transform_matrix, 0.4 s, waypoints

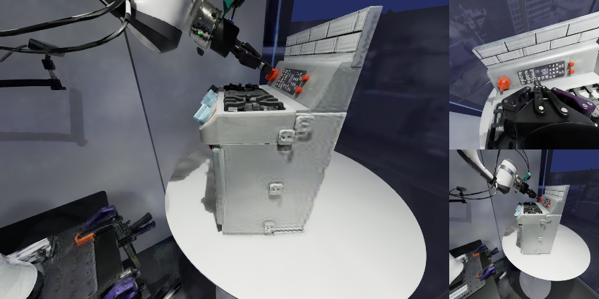R 677 -38 431, 68 -54 -50, -70 -68 -22, 0. Camera 266 -362 454, 54 69 -48, 78 -62 -2
matrix: 0.219 -0.701 0.679 0.677 -0.498 -0.678 -0.540 -0.038 0.839 -0.220 -0.498 0.431; gripper: 0.000

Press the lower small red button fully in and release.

matrix: 0.400 -0.624 0.671 0.606 -0.336 -0.781 -0.526 -0.137 0.853 -0.015 -0.522 0.412
